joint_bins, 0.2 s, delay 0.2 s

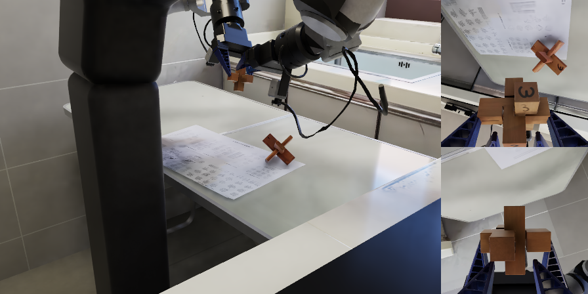R joints -50 -50 62 -93 -129 40 22, 319 47 221, -9 87 -49, -96 5 26, 39. L joints -37 39 -23 -91 90 90 -37, 313 62 204, -25 -62 -74, 96 -7 -27, 64. Camera -344 -830 451, 52 77 -38, 83 -56 0

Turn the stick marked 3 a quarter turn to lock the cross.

140 136 118 140 119 138 108 96 128 128 128 128 128 128 128 58
